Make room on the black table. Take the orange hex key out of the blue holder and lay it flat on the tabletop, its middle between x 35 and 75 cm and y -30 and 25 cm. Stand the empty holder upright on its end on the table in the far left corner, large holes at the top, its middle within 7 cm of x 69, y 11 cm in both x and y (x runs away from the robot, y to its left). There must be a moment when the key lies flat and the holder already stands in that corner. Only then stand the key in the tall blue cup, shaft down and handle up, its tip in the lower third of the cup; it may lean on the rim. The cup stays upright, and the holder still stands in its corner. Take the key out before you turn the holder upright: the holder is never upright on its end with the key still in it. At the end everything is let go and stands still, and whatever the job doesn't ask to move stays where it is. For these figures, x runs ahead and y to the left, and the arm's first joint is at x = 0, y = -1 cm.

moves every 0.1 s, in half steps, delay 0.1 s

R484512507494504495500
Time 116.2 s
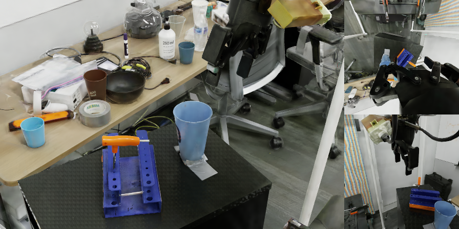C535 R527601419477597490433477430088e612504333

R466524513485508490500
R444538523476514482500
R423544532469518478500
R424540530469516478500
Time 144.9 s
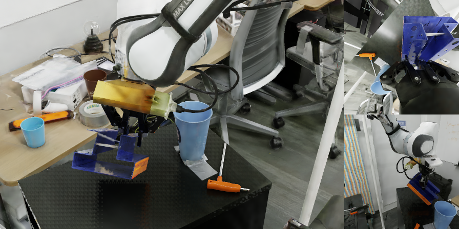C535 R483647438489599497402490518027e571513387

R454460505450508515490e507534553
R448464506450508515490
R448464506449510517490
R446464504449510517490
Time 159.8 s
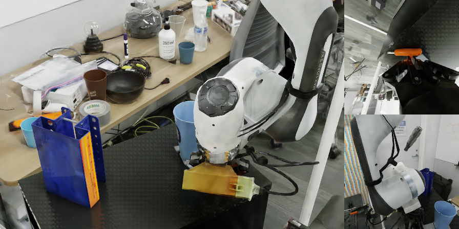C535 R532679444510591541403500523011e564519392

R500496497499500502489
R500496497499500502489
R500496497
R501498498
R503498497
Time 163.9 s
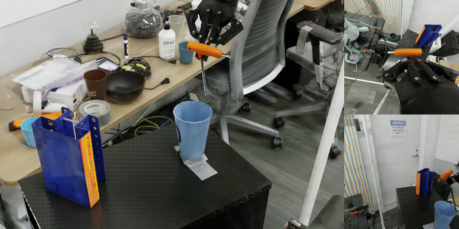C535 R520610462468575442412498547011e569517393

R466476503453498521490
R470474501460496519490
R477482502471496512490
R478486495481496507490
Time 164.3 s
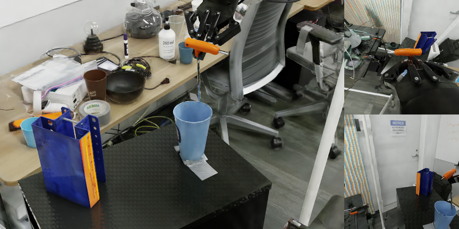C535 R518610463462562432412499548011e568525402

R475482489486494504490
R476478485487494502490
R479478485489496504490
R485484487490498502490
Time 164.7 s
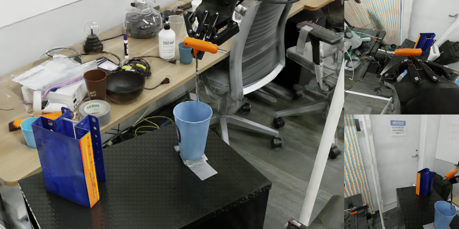C535 R517610464461559429412499547011e568529405

R492492491493498502490
R497498495
hold
hold
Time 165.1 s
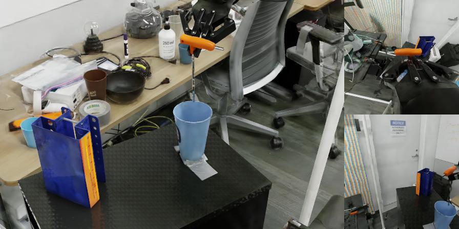C535 R515608463462556426411500546011e568530406

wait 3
R503522500502500501490
R504544498503500505490
R506574500505500507490
R506598500508500512490
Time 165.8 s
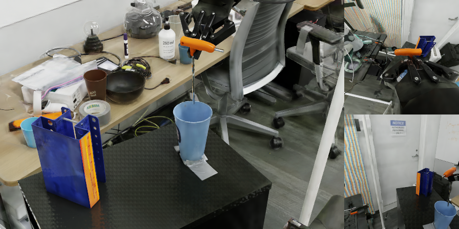C535 R515610463462555426411500546011e567531407

R506602500510500513490
R505606497511500515490
R505604497512500513490
R505588497511500512490
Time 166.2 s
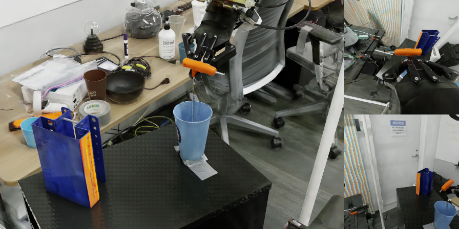C535 R516624463459554427411496546011e567535409

R505582497511500512490
R504580498512500513490
R504574498512498510490
R503566497511498509490
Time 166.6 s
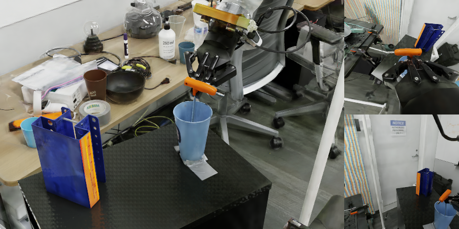C535 R517635463457554428412491547011e567538412

R503558497509498508490
R500552497509498505490
R501538498509500505490
R501526498507500504490
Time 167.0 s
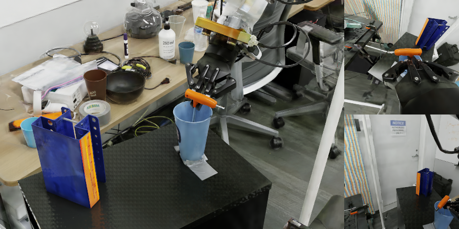C535 R517643463456554429412489546011e566541413

R501516498507498504525
R501512498507498504525
R501512498507498504524
R501512498507498504514
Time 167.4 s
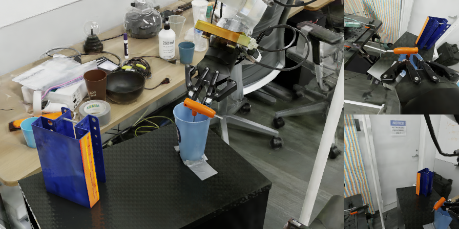C535 R517644463455554429412489546026e566541414

R503510497507498504505
R504508495
R504502493
R502496494
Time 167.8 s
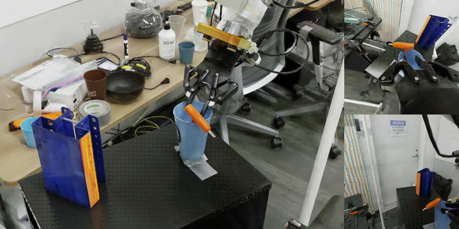C535 R517646463455555430412486545036e566541414

R503494497
R501492498
R501496498
hold
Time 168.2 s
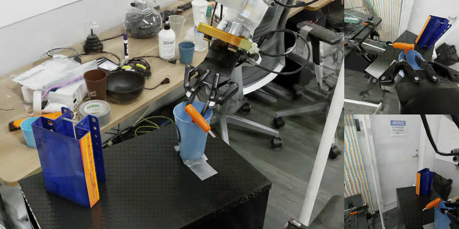C535 R517645463455556430412485545036e567540413

R511492512
R519484524
R526474538
R532464546
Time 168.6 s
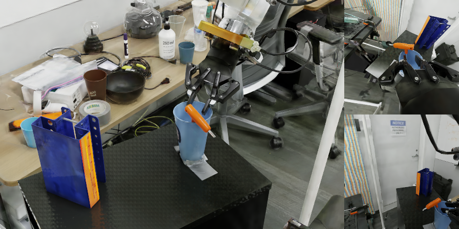C535 R518644464454556431413485546036e567540413

R532448549
R534438550494498498500
R534420553493498496500
R534406553492496494500
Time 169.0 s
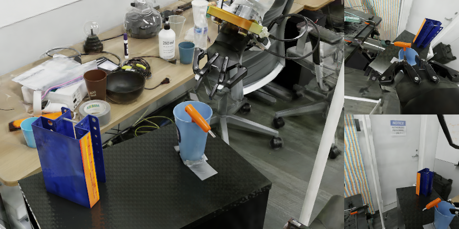C535 R523637471453557433413482546036e571540414

R524430539492496494500
R513460524492496494500
R505490510492496494500
R502504501492496494500
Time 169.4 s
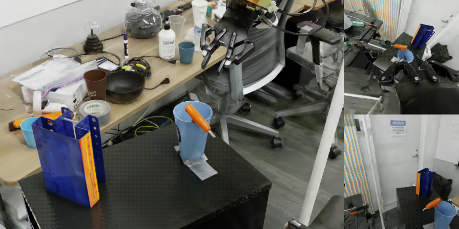C535 R526626477452557433413482546036e574540415

R500508500492496494500
R502506501492496494500
R502504504494496495500
R499498510
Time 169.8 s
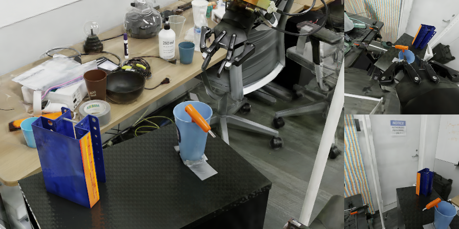C535 R527627475454556431413485546036e573541416

R500494513
R501490511
R502490507
R502494501
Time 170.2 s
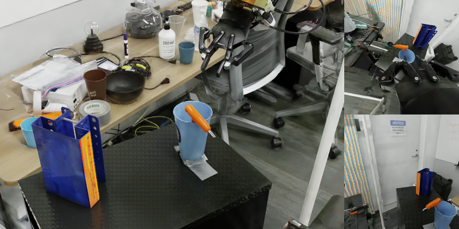C535 R526627476456555430412487545036e573544417

hold
hold
hold
hold
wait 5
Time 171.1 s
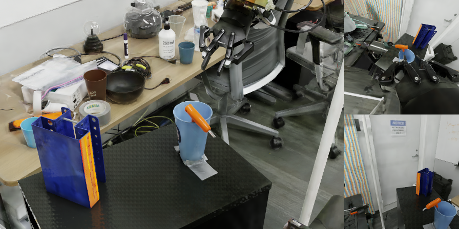C535 R527627477456556430412486545036e573544417

hold
hold
hold
hold
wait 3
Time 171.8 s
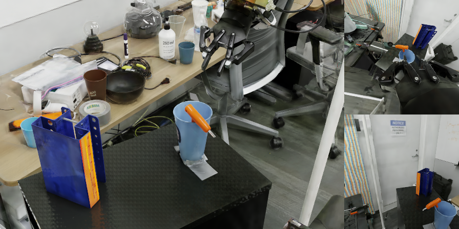C535 R527627476455555430412487545036e573544417

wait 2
R499504504
R499504504
R499504504
R499502504
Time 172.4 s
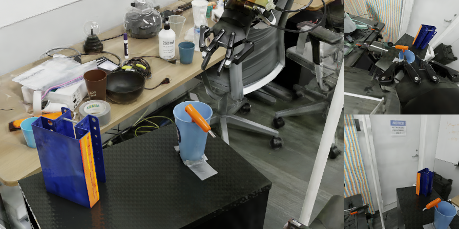C535 R526626476455556430412486545036e573543417

hold
hold
hold
hold
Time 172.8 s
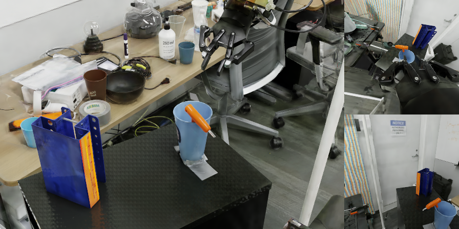C535 R526626476455556430412486545036e573543417

done
